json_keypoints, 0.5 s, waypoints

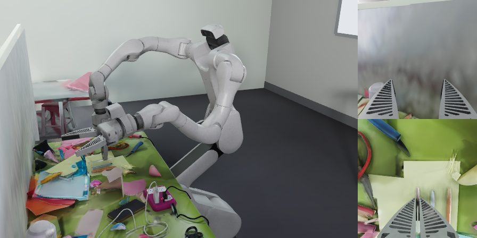R 401 -69 34, 0 1 -100, -3 100 1, 5. L 609 391 329, 98 19 -11, 20 -98 8, 119. Base. Camera 741 1530 821, -40 -85 -34, -91 42 0
{"right": {"points": [400.9, -69.6, 153.7, 400.9, -81.2, 33.7, 400.2, -56.4, 33.8]}, "left": {"points": [491.4, 368.4, 342.2, 622.4, 323.5, 334.8, 594.7, 458.9, 323.8]}, "base": [0.0, 0.0, 0.000]}

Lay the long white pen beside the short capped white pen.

{"right": {"points": [400.4, -68.2, 144.7, 400.0, -77.3, 24.7, 399.5, -57.3, 24.8]}, "left": {"points": [491.4, 368.4, 342.2, 622.3, 323.5, 335.0, 594.7, 458.9, 323.9]}, "base": [-0.2, -0.3, 0.000]}
